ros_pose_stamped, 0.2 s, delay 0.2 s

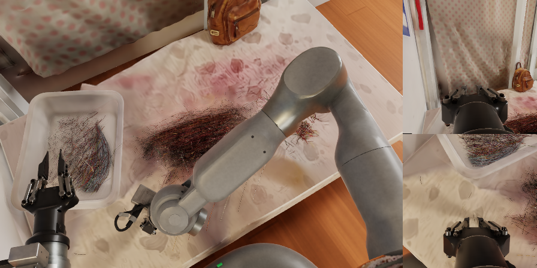R 391 89 12, 30 21 -93, 58 -82 1, 19. L 510 189 317, 93 -31 -18, -32 -95 0, 24. Camera 140 66 934, 38 -22 -90, -50 -87 0
right_pose: {position: {x: 0.3909, y: 0.0893, z: 0.0115}, orientation: {x: -0.936, y: -0.298, z: -0.177, w: 0.053}}
right_gripper: {position: 0.0192}
left_pose: {position: {x: 0.5105, y: 0.1886, z: 0.3171}, orientation: {x: 0.757, y: -0.124, z: 0.634, w: 0.103}}
left_gripper: {position: 0.0238}

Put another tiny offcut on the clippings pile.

right_pose: {position: {x: 0.3908, y: 0.0892, z: 0.0090}, orientation: {x: -0.937, y: -0.298, z: -0.175, w: 0.052}}
right_gripper: {position: 0.0172}
left_pose: {position: {x: 0.5104, y: 0.1885, z: 0.3169}, orientation: {x: 0.757, y: -0.124, z: 0.633, w: 0.103}}
left_gripper: {position: 0.0240}
